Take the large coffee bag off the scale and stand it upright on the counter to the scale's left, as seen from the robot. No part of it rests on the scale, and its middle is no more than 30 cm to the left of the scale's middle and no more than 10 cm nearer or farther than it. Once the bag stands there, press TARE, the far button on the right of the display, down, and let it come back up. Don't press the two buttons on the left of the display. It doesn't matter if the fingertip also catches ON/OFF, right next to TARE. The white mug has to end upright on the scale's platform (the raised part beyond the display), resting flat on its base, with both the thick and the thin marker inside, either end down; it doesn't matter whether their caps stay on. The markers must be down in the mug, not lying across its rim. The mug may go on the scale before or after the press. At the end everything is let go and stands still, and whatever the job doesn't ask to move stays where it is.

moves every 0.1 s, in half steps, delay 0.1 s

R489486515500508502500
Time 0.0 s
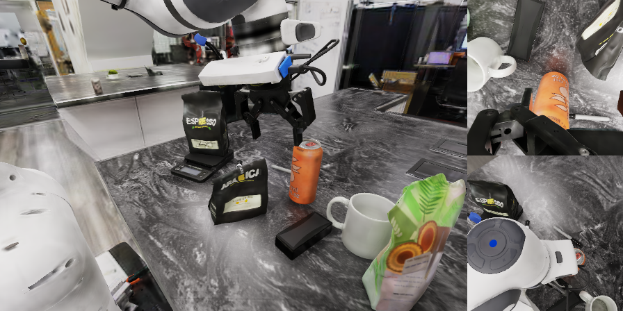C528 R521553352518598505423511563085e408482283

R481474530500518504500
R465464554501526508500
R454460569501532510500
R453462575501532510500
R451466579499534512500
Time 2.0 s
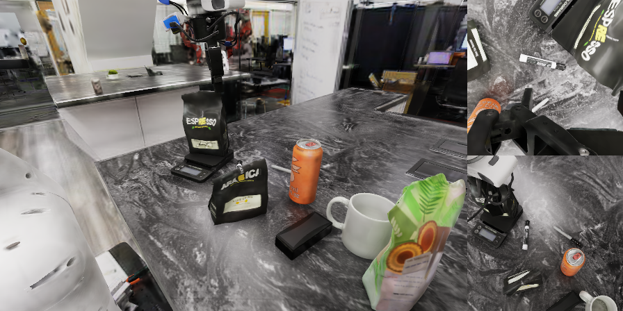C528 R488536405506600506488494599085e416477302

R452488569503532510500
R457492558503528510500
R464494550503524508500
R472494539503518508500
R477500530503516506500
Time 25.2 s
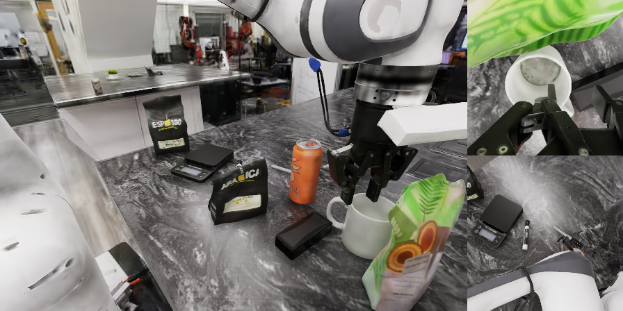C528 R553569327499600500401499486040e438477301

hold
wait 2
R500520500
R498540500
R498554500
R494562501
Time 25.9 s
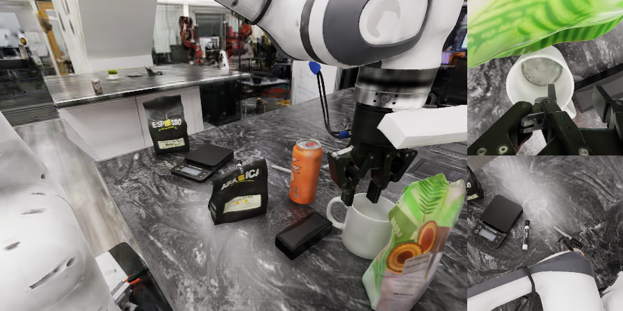C528 R554571327500600500401500487040e439477301

R492558501
R492550501
R492534501
R490520501
R490510501502498498460
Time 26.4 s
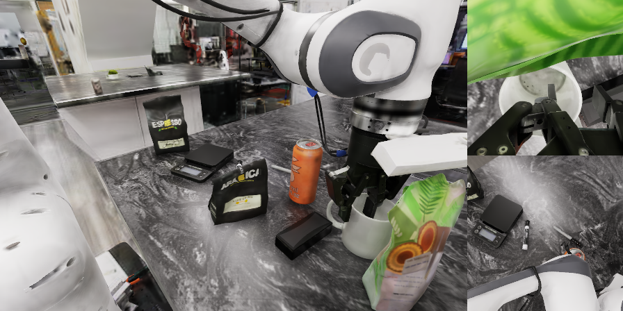C528 R554579327499600499401499487040e441477303

R490506501502498498460
R490506501502498500463
R488506499500498500472
R490478499500498500481
R492450501502498500490
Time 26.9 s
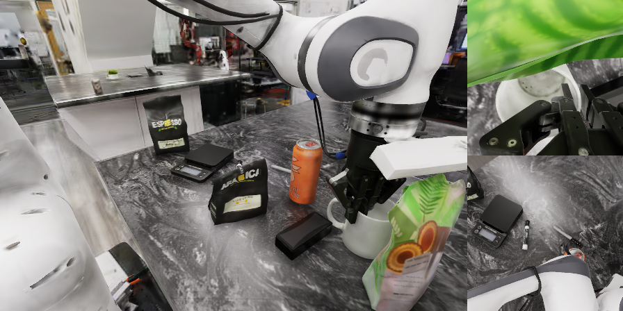C528 R554580327499600499401499487009e441477303

R492424499500500500494
R492400499500500500494
R494412497498500500494
R496434496
R497458494
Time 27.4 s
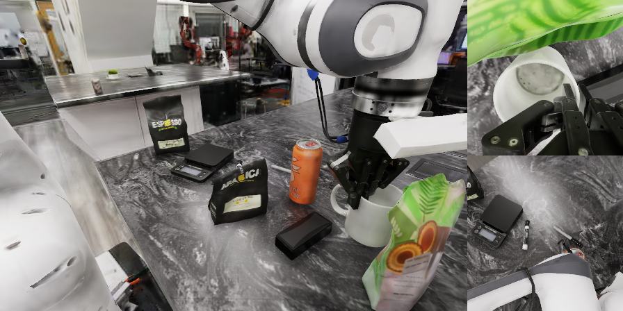C528 R553571328500600502401500486007e438477301

R497474494494500503494
R497478494494500503494
R500480496
R502484498
R502490498
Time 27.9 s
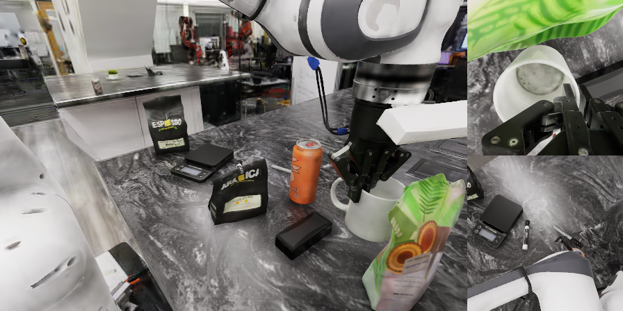C528 R553568328499600501401499485007e437477300

R502496498
hold
R500504498
R500504498
R500504498
R500504498
hold
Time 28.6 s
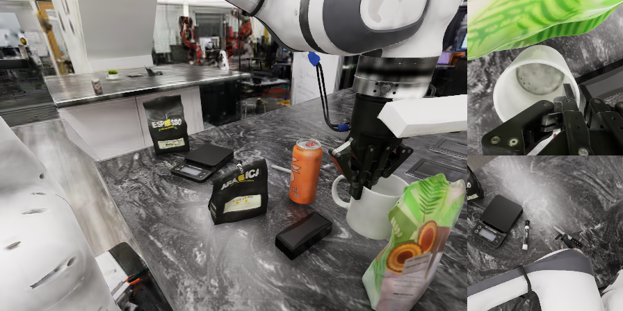C528 R553567327499600500401499486007e437477300

hold
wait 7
R500470500
R500440502500502498494
R495392509500504498494
R487354513
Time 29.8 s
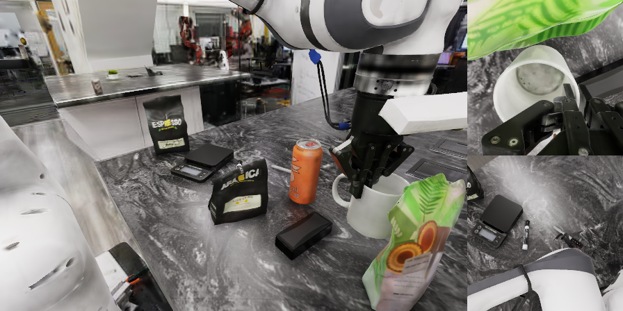C528 R553564328499600500401499486007e437477300

R472336527500508498494
R460336540500508500494
R438360562500508500494
R423384580498508500494
R420424586498508500494
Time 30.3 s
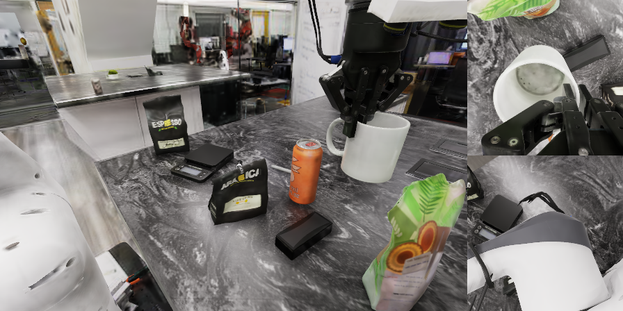C528 R546538334500600501400500490007e432477297

R423456582498506500494
R429476573498506500494
R446490549
R444500547
R441508552500504500494
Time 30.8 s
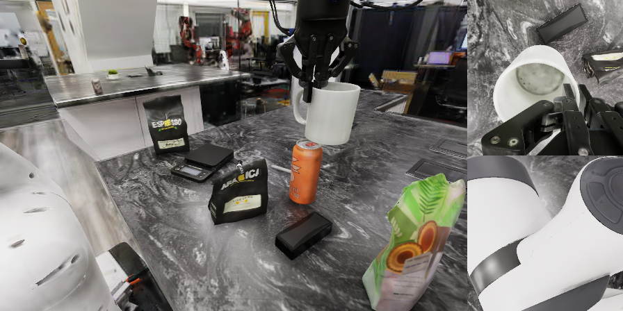C528 R533530349500600500400500494007e427477296

R431512561
R439510552
R437512554502504500494
R435512558
R432514565504504500494
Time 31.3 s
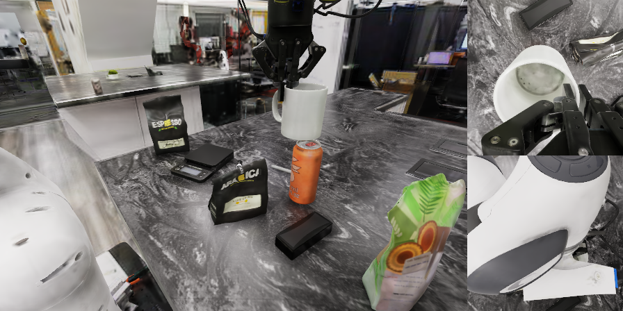C528 R523531359500600497400500496007e424477295

R441512558506502499494
R442512562506504499494
R440514566508504499494
R435516574508504499494
R446514563508502499494
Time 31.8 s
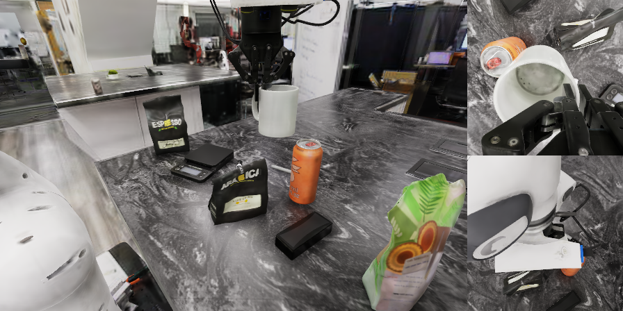C528 R512533369500600496400500498007e421477294

R444512564508504499494
R442512566508504501494
R434514572508504501494
R445512561508504501494
R444512564508504499494
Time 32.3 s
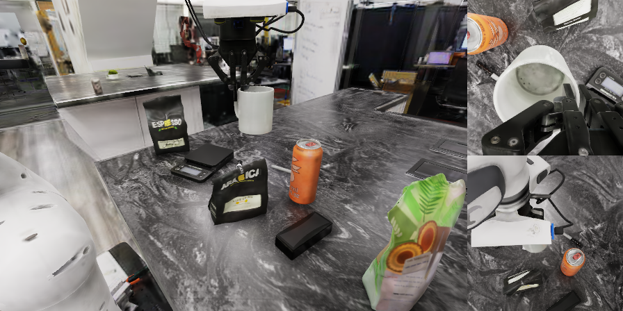C528 R501536380500600496400500500007e420477295

R442512568508504499494
R435514574508504501494
R446512563508502501494
R446514565506504501494
R446516569506504501494
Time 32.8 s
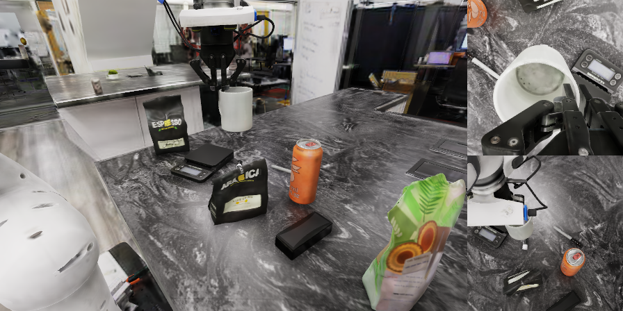C528 R490538391500600497400500501007e419477296

R439520578506504501494
R450518569506504501494
R448524569506504503494
R446528569506504503494
R441532574504504504494
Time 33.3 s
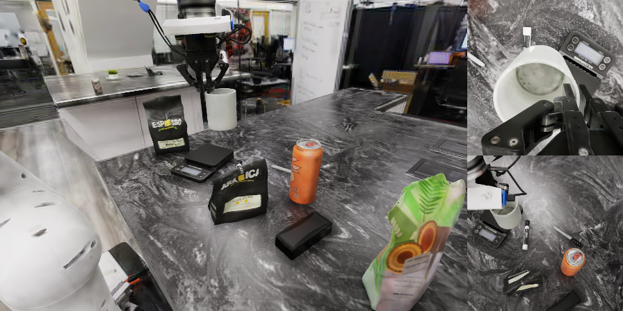C528 R480541401501600498400501503007e420477298

R452528563504504504494
R452536563504504504494
R452544563506504503494
R448554567506504503494
R455546556504504504494
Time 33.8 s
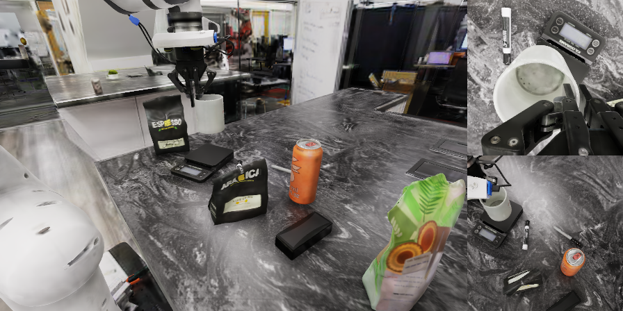C528 R471548411501600498400501505007e421476302

R460556548504504504494
R466566543504504504494
R468574541504504504494
R473560533504504504494
R478556526504504504494
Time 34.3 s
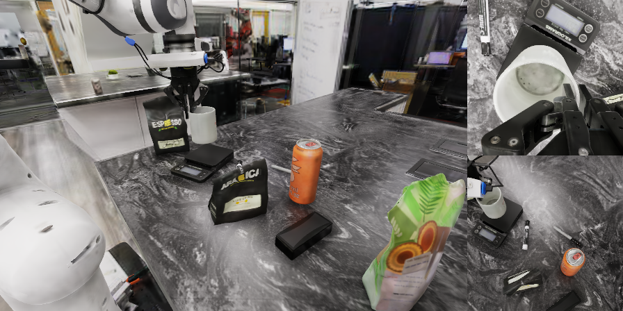C528 R465559418501600498400501506007e423476307

R484548520504504504494
R488546517506504501494
R487542515506502501494
R489528511
R489522509
